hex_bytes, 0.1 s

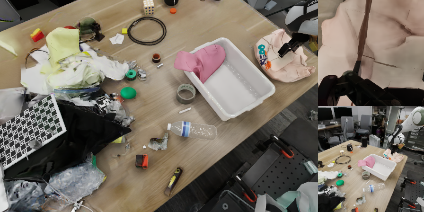R 612 772 663, 0 100 0, -86 0 -51, 84. Camera 826, 0 89 45, 100 0 0

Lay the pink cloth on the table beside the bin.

7FF8007E0800800800002
